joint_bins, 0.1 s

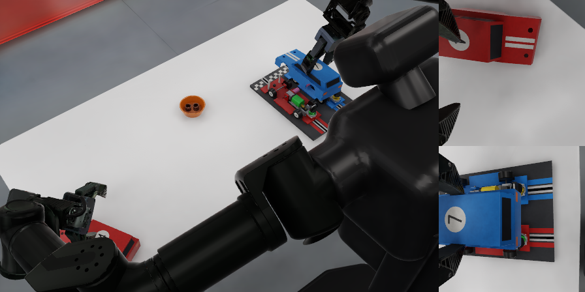R joints -69 -64 74 -90 48 -57 47, 465 -299 123, 21 13 -97, -2 99 13, 64. L joints -38 77 -50 -72 146 57 26, 416 416 92, 28 -43 -86, 54 -67 51, 84. Camera -280 566 1170, 51 -36 -78, -59 -81 -1

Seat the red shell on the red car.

127 129 129 130 133 125 129 139 125 127 128 127 127 128 140 223
